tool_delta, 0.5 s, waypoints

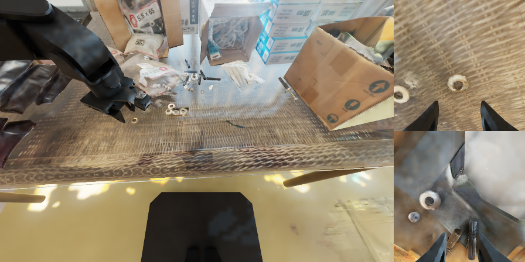R 480 181 310, -14 99 10, 58 0 82, 30. L -199 298 229, -1 100 1, -38 0 -93, 41. Base. Camera 332, 0 86 50, 100 0 0

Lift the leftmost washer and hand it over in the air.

R500500500500500500501 L508502515499501500501 B500500500
